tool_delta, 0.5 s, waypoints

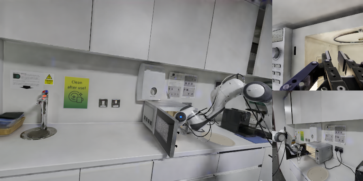R 410 389 1172, 22 45 87, -97 -1 25, 21. Camera 491, 1 10 99, 99 -11 0

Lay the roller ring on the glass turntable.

R495519564500500500504
